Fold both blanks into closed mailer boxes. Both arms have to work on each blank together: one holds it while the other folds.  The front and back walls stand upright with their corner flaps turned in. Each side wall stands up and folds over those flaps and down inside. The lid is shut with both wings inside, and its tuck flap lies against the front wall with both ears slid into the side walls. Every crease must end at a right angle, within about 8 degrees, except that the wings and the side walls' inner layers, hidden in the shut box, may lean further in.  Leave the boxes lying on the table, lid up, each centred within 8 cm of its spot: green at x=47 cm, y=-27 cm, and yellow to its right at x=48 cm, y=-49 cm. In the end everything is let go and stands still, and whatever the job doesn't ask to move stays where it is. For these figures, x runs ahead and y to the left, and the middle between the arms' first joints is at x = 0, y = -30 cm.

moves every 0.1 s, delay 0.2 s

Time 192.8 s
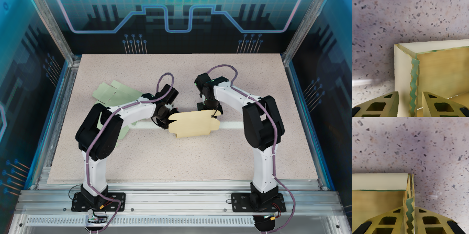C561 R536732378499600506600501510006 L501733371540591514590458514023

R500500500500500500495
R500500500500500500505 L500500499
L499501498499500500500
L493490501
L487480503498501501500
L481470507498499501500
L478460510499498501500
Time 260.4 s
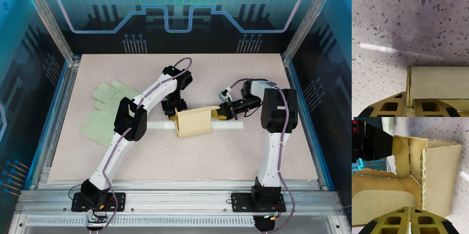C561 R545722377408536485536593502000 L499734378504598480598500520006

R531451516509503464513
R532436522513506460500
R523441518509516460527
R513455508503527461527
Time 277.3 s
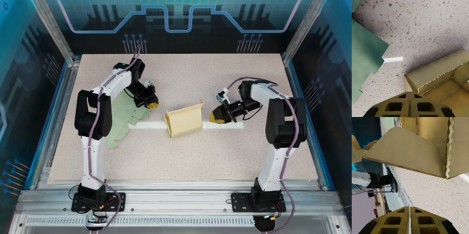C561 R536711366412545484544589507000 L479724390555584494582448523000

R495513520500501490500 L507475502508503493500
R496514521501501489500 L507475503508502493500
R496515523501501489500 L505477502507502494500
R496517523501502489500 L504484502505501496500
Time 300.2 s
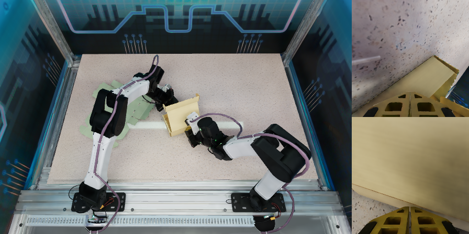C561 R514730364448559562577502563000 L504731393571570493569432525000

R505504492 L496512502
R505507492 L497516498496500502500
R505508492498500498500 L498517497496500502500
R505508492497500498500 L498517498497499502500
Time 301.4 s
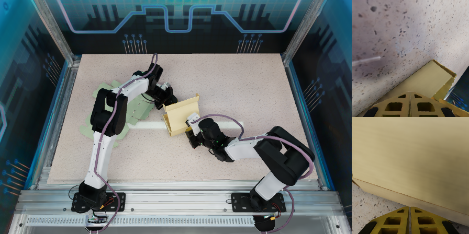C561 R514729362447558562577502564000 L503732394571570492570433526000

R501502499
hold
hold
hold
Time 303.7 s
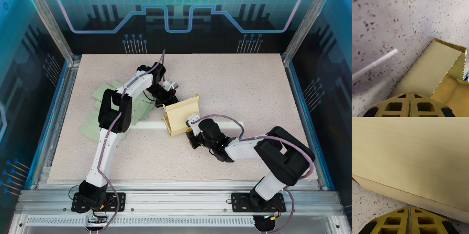C561 R515730362448559562577502564000 L504734389566570475570430488000

L509479501507502495500
L508485499506502496500
L507487498505502496500
L508485498505502496500
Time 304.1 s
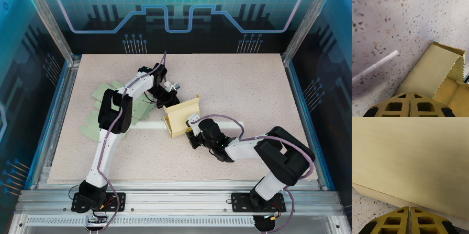C561 R515730362448559562577502564000 L505735390567570477569429486000

L508484499505502496500
L508482499504502496500
L508480498504502497500
L507479498503502497500
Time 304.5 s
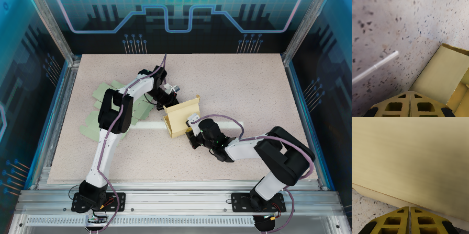C561 R515730362448559562577502564000 L504737390567570477569429486000

L507479498503502497500
L507479498503502497500
L508479498504502497500
L507479498504502497500
L507481499503502497500
L504487499502502498500
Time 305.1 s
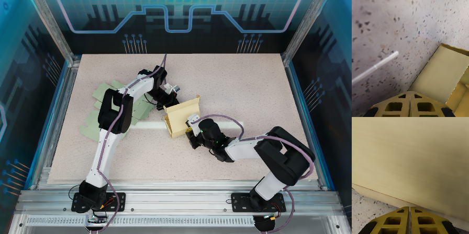C561 R515730362448559562577502564000 L505735390568570478568429484000

L501496500
hold
hold
hold
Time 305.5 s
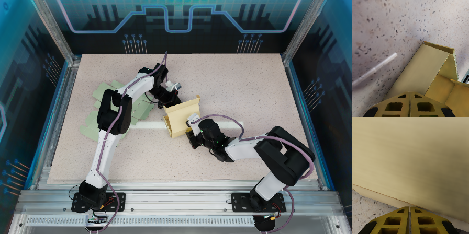C561 R515730362448559562577502564000 L507731389569569478567428482000

L499502499
L499504499
L499504499
L499504500
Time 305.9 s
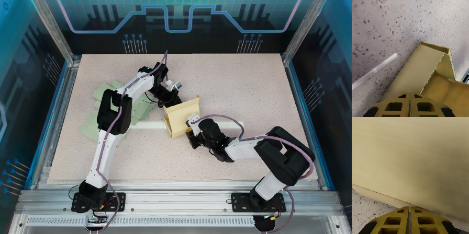C561 R515730362448559562577502564000 L507731389569569478566428481000

L499504500
R502499496499499500500 L498499499499502502500
R505498491498498499500 L496494499498504503500
R505487492498498498500 L498490500499506504500
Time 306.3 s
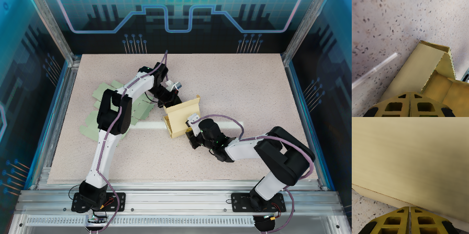C561 R515730362448559562577502564000 L507730389569569478566428481000

R503475494497498498500 L498495498498508505500
R495461508498498499500 L496508494495506506500
R486450523 L495518492494503506500
R485452528500498500500 L495523491494501506500
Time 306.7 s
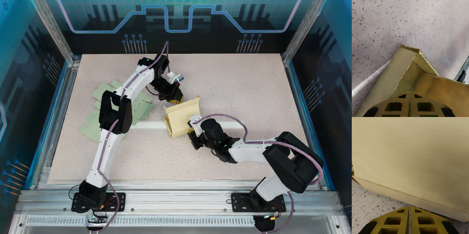C561 R516726360448560561577502564000 L508720393569569478564428473000

R489461524500498500500 L496523494495500505500
R498483511498498499500 L500523491496500505500
R500494504497497498500 L504524486496500505500
R500497501498497499500 L507523481496500505500
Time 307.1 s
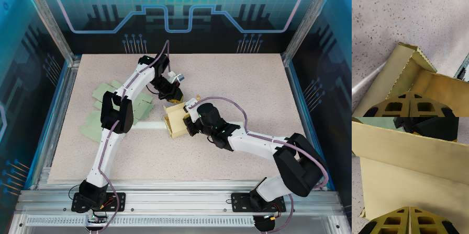C561 R511711368447557563578502563000 L508720392568569476564428473000

R498495502 L510514482499500504500
R497493504 L507501491503499502500
R497492504 L503492500505498501500
R497492504 L500493505506497501500
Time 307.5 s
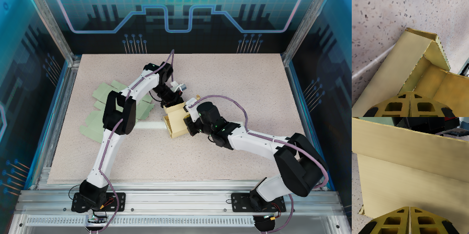C561 R512712368448559562577502563000 L510729384565569468566428478000

R497492504 L498500505504497501500
R497494503 L497503504503497502500
R498498501 L497502503502497502500
L497500503502498502500
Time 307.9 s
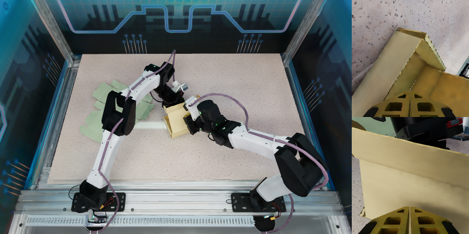C561 R511710369447559561576502565000 L511728384566569470565428476000

L497500503502498503500
L497500503502498502500
L496500503502498503500
L497500502502498502500
L497499502502498502500
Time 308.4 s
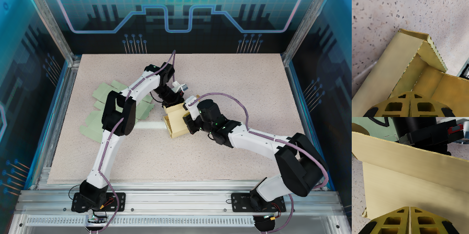C561 R511710368446559561576502565000 L511728384565570471565428476000

L498498502
L499498502
hold
hold
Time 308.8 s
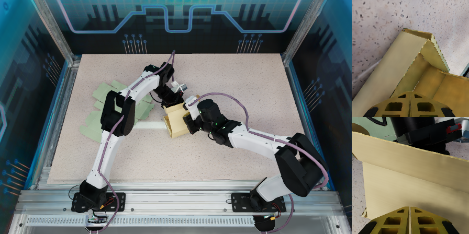C561 R511710368446559561576502565000 L510727385565571473567430475000

hold
hold
hold
hold
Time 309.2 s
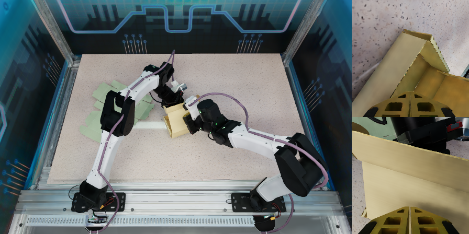C561 R511710368446559560576502565000 L510728385565572473567430476000

hold
L501504501
L502507502500499499500
L501510502
L501511501
L501509501
L501512500
L501512500
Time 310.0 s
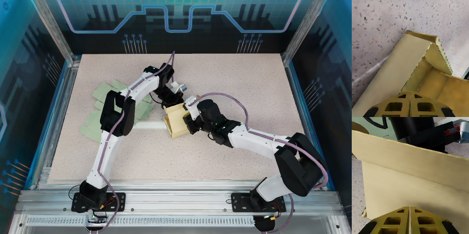C561 R511710368446559560576502565000 L510729385565571474567430476000

L501512499
L501511499
L500511500
L500512500
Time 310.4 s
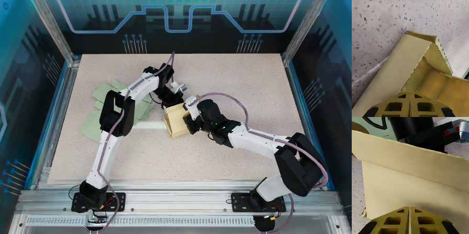C561 R511710368446559560576502565000 L510729385565571475567430475000

L500511500
L501511499
L500511499
L500511499
L499511499
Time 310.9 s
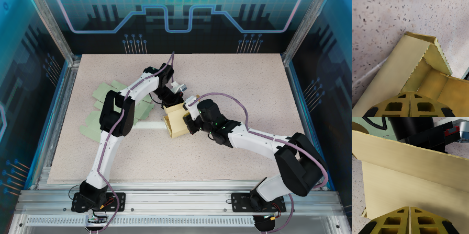C561 R511710368446559560576502565000 L511729385566571475566429475000

L499511499
L499510499
L499510499
L499510499
L499510499
L498510499
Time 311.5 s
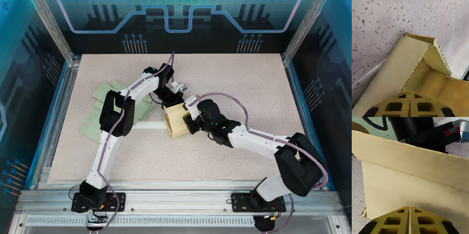C561 R511710368446559560576502565000 L511729385566570475566429475000

L498510499499500503500
L498510499499500503500
L498510499499500503500
L498510499499500503500
L498510499499500503500
L498510500499500503500
L497510501499500503500
L497510502499500503500
L497509503499500503500
L496510503499501504500
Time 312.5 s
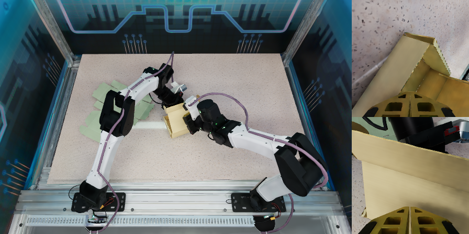C561 R511710368446559560576502565000 L511729385567569474565428476000

L496510504500501504500
L496510504500501504500
L495510503501501504500
L496510502501501504500
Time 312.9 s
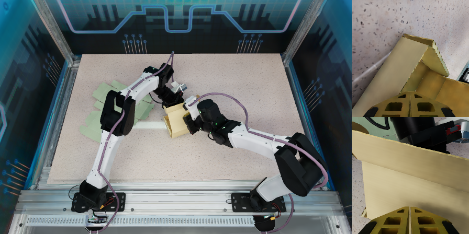C561 R511710368446559560576502565000 L511729385568569473565427477000

L496510502501501504500
L496510502501501504500
L496510502501501504500
L496510502501501504500
L496510502501501504500
L496510502501501504500
L496510502501501504500
L496510502501501504500
L496510502501501504500
L496510502501501504500
L496510502501501504500
L496510502501501504500
L495510502501501504500
L495510503501501504500
L495510503501501504500
L495510504501501504500
L494510504501501504500
L494510505502501504500
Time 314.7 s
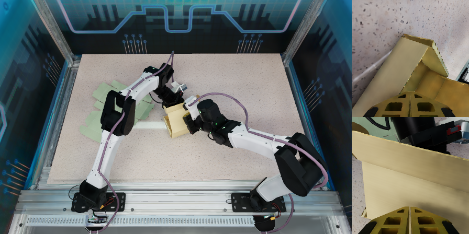C561 R511710369446559560576502565000 L511729385568568473565427478000

L494510505502501504500
L494510504502501505500
L494510504502501505500
L494510504502502505500
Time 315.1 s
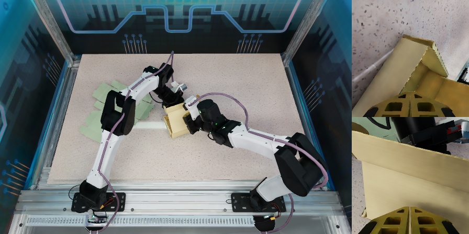C561 R511710369446559560576502565000 L511729386568568473564427478000

L495510503502502504500
L495510503502502504500
L495510502502502504500
L495510502502502505500
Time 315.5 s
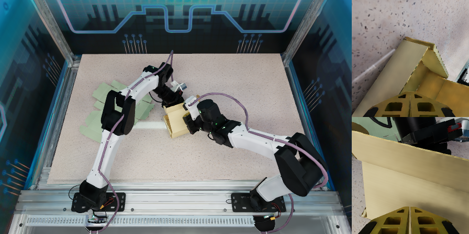C561 R511710369446559560576502565000 L511729387568568473564427478000

L495510502502502505500
L495510502502502504500
L495510501502502504500
L494510501502502505500
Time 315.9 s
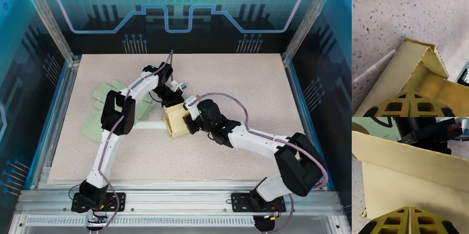C561 R511710369446559560576502565000 L511729387568568474564427478000

L495510501502502505500
L495509501501501504500
L495509500501501504500
L495509499501501504500
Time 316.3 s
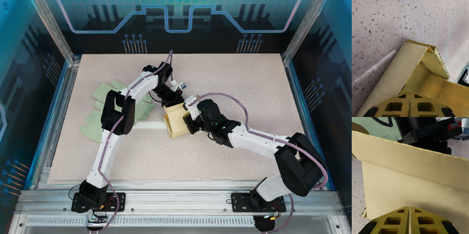C561 R511710369446559560576502565000 L511729388568568474564427477000

L495509499501501504500
L496509498501501504500
L496509497501501504500
L497509496500501504500
L498509495500501504500
L498509494500501505500
L499509493500501505500
L499509493500501505500
L498509493500501504500
L498509493500501505500
L499509493500501505500
L498509493500501505500
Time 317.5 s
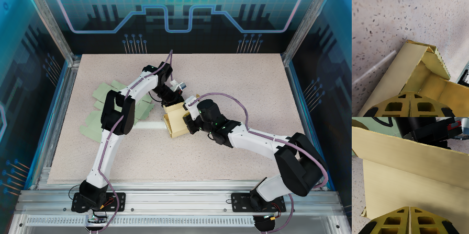C561 R511710369446559560576502565000 L510729388569568474564427477000

L499509493500501505500
L498509493500501505500
L498509493500501505500
L498509493500501505500
L499509493500501505500
L498509493500501505500
L499509493500501505500
L499509493500501505500
L498509493499501505500
L498509493499501505500
L499508493500501505500
L499508493500501505500
L499508492500501505500
L499507492499501505500
L499507491499501505500
L499506491499501505500
L499506491499501505500
L499506491499501505500
L499506491499501505500
L499506491499501505500
L499506491499501505500
L499506491499501505500
L499506491499501505500
L499506491499501505500
L499506491499501505500
L499506491499501505500
L499506491499501505500
L499506491499501505500
L499506491499501505500
L499506491499501505500
L499506491499501505500
L500506490499501505500
L500506489499501505500
L500506489499501505500
L500506489499501505500
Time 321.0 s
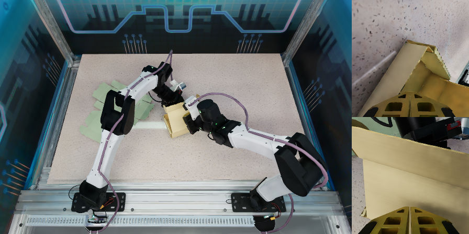C561 R511710369446559560576502565000 L510729388569568475564427477000

L500506491499502505500
L499507492499502505500
L499506492499502505500
L500506492500502505500
L500506492500502505500
L500506492500502505500
L500506493500502505500
L500506492500502505500
L500506492500502505500
L500506492500502505500
L500506492500502505500
L500506492500502505500
L500506492500502505500
L500506492500502505500
L500506492500502505500
R502502496 L499504495499501505500
R503504491502501501500 L499501497499501505500
R508521480 L499494498499501505500
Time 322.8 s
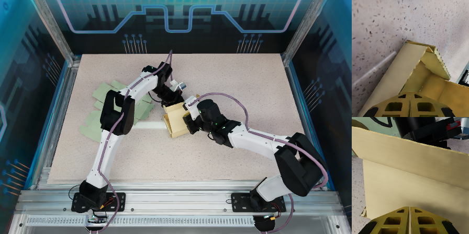C561 R511710369446559560576502565000 L510729388569568475564427477000

R513538470502500502500 L499488497499501505500
R511543472 L499487494498502504500
R505536483502501504500 L499487491498502503500
R498524497503501504500 L489486501498502502500
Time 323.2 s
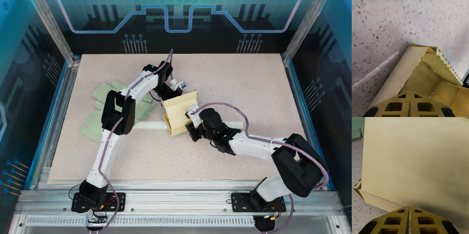C561 R516723361447561559575501566000 L510730390566571476567429476000

R496523501502501503500 L479486511498502501500
R498515499 L481486512
R500509497 L485485508500501499500
R501503496 L489489500
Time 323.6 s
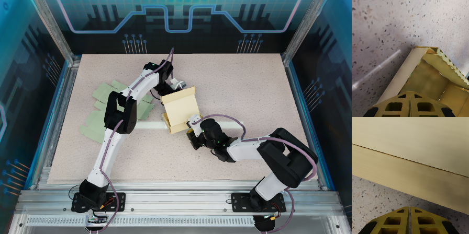C561 R515731361447560560575502566000 L508731393565572474567430476000

R501502495 L496492497
R502505496 L497497496
R502507497 L497502496
R501508498 L498499496
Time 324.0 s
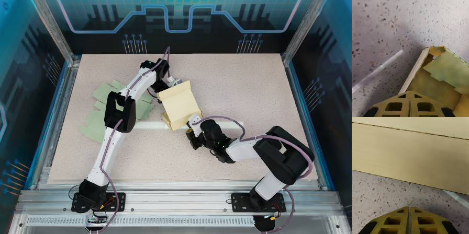C561 R515730361445557561575502566000 L506733394564572474568431476000

R500507500 L499491500
R499504500 L502485500503500497500
R499501500 L503484497503500497500
L503482497503500497500
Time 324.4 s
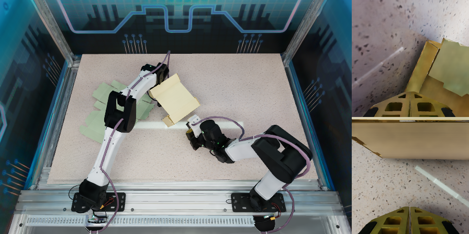C561 R515732361446559560575502566000 L505737392563572472569431478000

L502477498503500498500
L501477500503500499500
L501477499
L501477500503500499500
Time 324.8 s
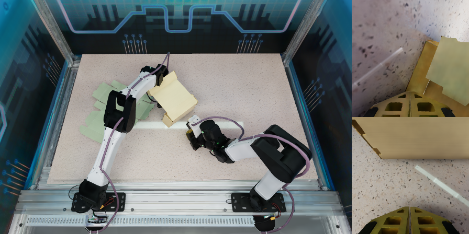C561 R515732361446559560575502566000 L505738392564571472568430478000

L501477500503500499500
L501478500
L500478500
L502479500
L502482499
L502488498
L502496497
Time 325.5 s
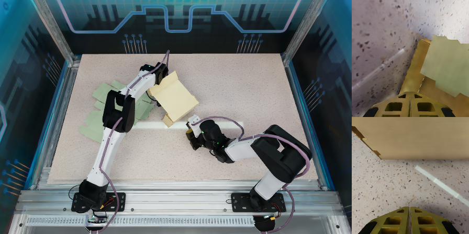C561 R515732361446558560576502566000 L504734393564572475568431475000

L502500497
L502501498
L502501498
L502501499
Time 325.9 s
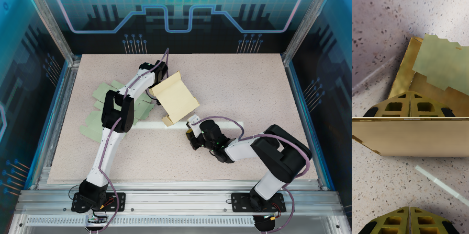C561 R515732361446559560576502565000 L504733392564572475568431476000

L502501500
L502501500
hold
hold
L501502500
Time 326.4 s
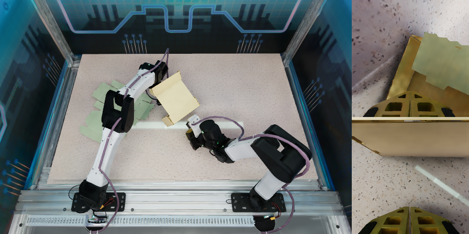C561 R515732361446559560576502565000 L505732392565572474568431476000

L500502500
L500503500
R512486505505503504500 L500502501
R524472510511505509500 L500503501
R516467517514505512500 L500502501
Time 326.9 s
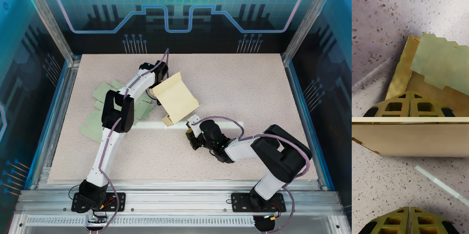C561 R515732361446558561576502565000 L505732392565571474567430476000

R502466521516503512500 L500502501
R487475517511499508500 L500503501
R486484514506498504500 L500502501
R489487510504498502500 L500502500
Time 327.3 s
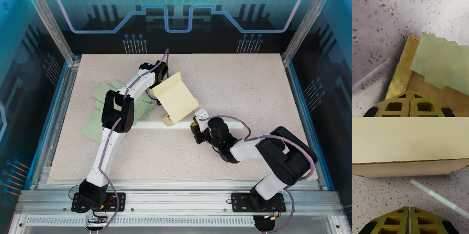C561 R519725368446546571580502560000 L505732392565571474567430476000

R493490505503498501500 L500502500
R498498500 L498498500
R499501498 L497494501499500500500
R499501498 L496490502
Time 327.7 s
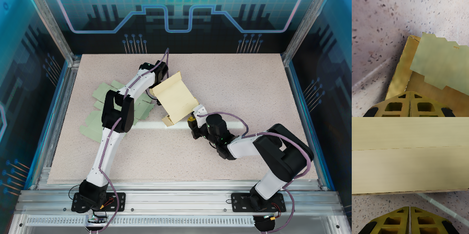C561 R516721371444541572580502560000 L505732392565571474567430476000

R498501497 L495487504
R499501498 L493490504
R499501498 L491494502497500501500
R499501498 L490497503496501501500
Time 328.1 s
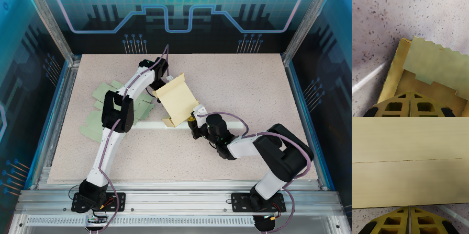C561 R516721371444541572580503560000 L505727393566571475567430475000

L488497505497501501500
L489500505
L489503500
L491505498
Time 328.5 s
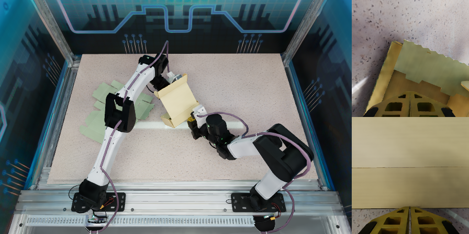C561 R516721371444541572579502561000 L505724395566571475566430474000

L492507498
L493507500
L493506500
L494506501
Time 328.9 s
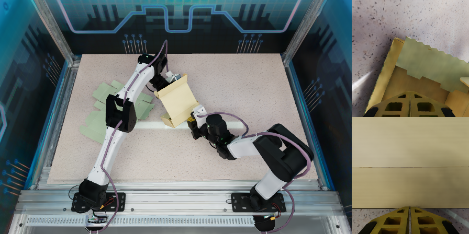C561 R516721371443541572579502561000 L504723395565571474567430476000

L494506502
L496505501
L498503500
hold
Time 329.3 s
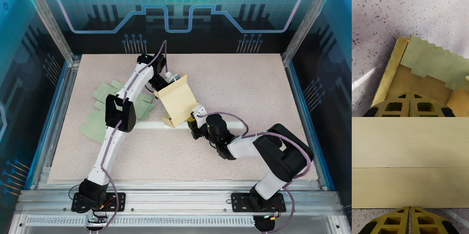C561 R516721371443541572579502561000 L503725395565571473567430476000

L501497500
L501497500
L501497500
L501497500
L501497500
L501497500
L501497500
L501497500
L501497500
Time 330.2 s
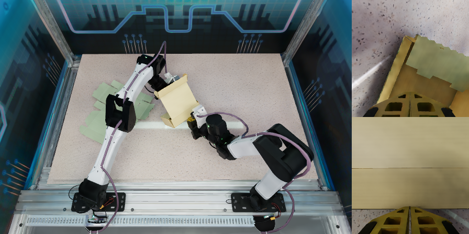C561 R516721371443541572579502561000 L503726395565571472567430477000

L501497500
L500497500
L500498500
R500503501 L500497500
